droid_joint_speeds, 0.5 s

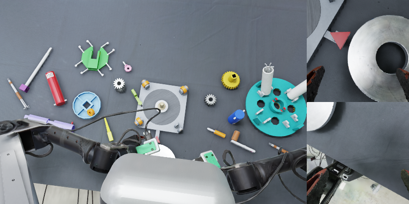R joints 11 136 -21 -32 -89 89, 160 -145 103, -6 23 -97, 38 -89 -24, 83. L joints -3 143 -33 58 80 -40, 241 58 70, 21 -45 -87, -91 -41 -1, 83. Camera 159 23 1027, 26 3 -96, 10 -99 0

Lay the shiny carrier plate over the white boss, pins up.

[0.00, 0.00, 0.00, 0.00, 0.00, 0.00, 0.00, 0.07, 0.01, -0.07, 0.07, -0.05, 0.05, 0.21]
